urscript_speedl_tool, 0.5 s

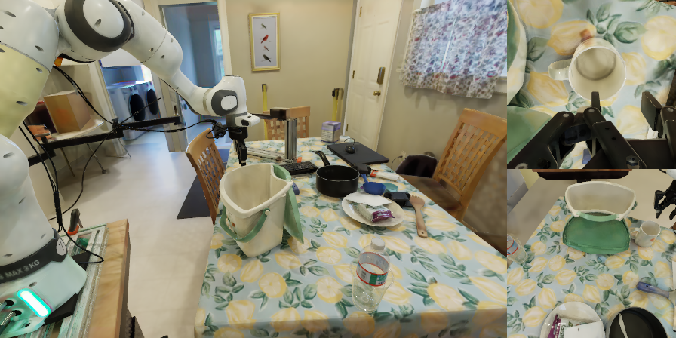R -72 396 896, 3 100 -1, -25 1 97, 42. Camera 577, -3 43 90, 100 6 0

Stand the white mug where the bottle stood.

speedl(in_tool([0.000, 0.007, 0.031, 0.00, 0.00, 0.00]), a=5)
rq_move(128)
